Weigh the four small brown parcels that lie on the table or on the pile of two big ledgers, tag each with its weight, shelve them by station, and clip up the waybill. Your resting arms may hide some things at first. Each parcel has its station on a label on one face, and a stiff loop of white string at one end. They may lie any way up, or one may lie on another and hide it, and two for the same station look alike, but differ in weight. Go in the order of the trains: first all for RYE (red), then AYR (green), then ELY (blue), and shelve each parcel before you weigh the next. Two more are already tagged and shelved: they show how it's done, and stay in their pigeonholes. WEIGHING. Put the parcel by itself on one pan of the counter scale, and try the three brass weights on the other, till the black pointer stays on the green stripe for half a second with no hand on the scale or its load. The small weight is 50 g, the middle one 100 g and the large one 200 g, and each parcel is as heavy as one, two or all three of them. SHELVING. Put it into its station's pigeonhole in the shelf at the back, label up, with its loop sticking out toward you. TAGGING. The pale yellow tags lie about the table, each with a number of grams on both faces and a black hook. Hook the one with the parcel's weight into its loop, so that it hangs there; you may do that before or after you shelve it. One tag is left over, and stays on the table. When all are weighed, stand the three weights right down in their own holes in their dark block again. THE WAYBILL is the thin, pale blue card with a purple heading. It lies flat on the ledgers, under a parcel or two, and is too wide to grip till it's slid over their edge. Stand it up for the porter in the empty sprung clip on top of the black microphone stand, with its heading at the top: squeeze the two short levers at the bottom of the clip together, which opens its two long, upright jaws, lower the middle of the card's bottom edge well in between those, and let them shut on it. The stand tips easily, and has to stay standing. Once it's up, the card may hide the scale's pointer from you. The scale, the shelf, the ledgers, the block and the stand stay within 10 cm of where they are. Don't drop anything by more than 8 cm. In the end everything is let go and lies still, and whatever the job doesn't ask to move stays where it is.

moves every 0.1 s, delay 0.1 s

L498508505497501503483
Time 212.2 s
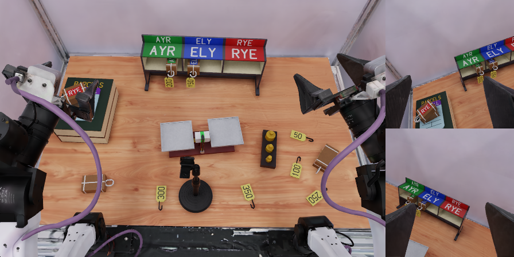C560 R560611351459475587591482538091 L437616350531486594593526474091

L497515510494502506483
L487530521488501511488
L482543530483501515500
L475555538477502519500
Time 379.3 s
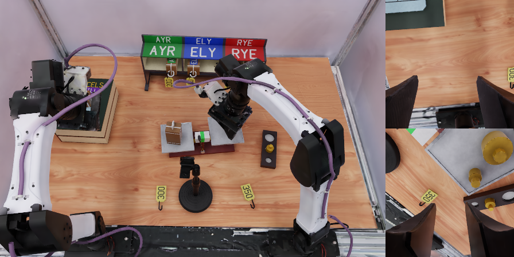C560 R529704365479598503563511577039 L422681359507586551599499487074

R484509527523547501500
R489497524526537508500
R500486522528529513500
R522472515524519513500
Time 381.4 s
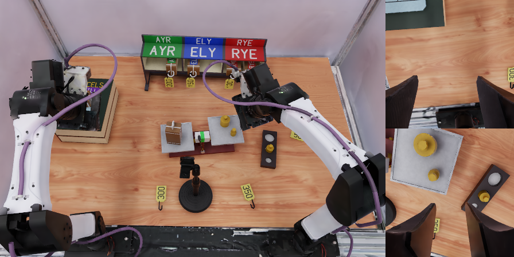C560 R540698370482587545593500536039 L422681359507586551599499487074

hold
hold
hold
R505504501501499501486
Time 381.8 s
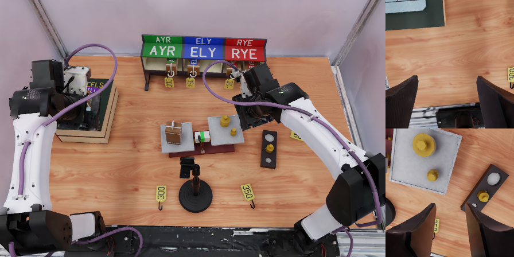C560 R540698370483587545593500536039 L422681359507586551599499487074

R511508501501498502486
R526515498502498502490
R537518497502498502500
R548524497503499502500
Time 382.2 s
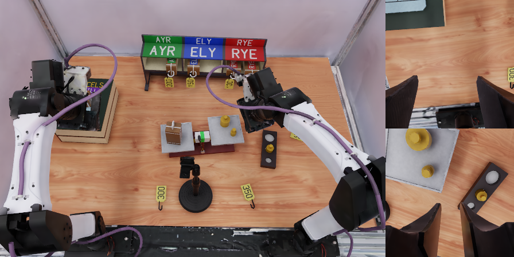C560 R544702368482587545593499537026 L422681359507586551599499487074

R551527499504499503500
R540533502503499503500
R529537506503499503500
R512534506501497502500
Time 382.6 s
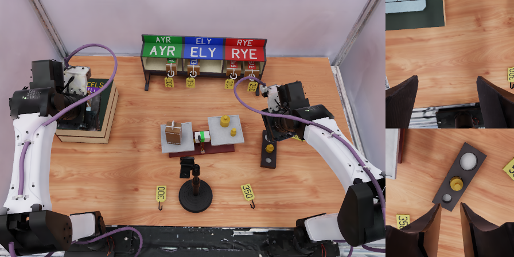C560 R562711365485587547595498533026 L422681359507586551599499487074

R502531504499497502500
R498520505499498502500
R497514505499499503500
R498511503498499503500
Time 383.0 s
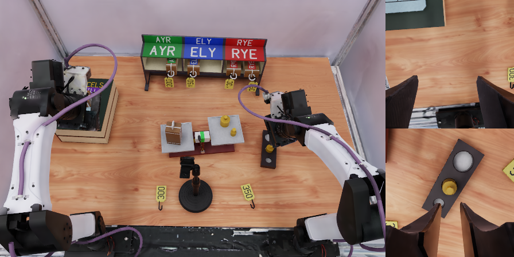C560 R564718366485587548594498534026 L422681359507586551599499487074

R498509502498499502500
R498509500497499502500
R498509499497499502500
R500509499497499502500
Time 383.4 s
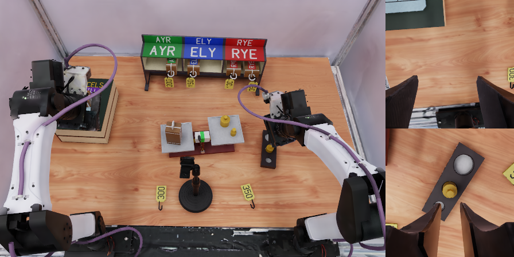C560 R564719367484586548594498535026 L422681359507586551599499487074

R499506499
R500503500
hold
hold
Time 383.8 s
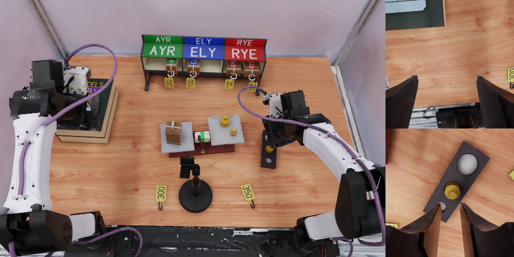C560 R563721366482587546593500536026 L422681359507586551599499487074

hold
hold
R501510505502501500500
R501520510503500500500
R501527507501500500500
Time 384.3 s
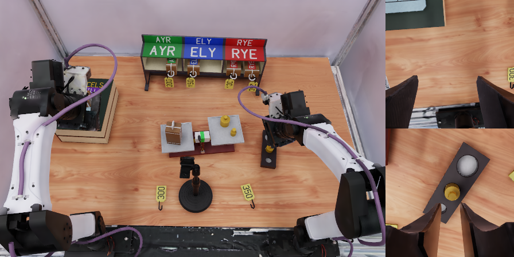C560 R563722367482587546593501536026 L422681359507586551599499487074

R501527504499500499500
R499514504
R499504505
R499498505
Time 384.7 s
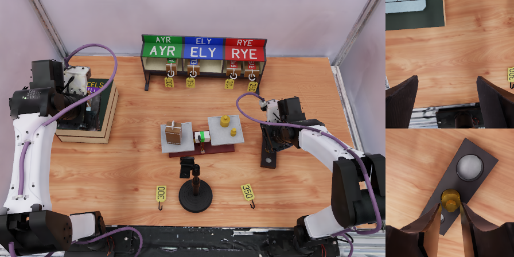C560 R564730367482588544593501536026 L422681359507586551599499487074

R499498504
R499498502
hold
R500499501501500500473
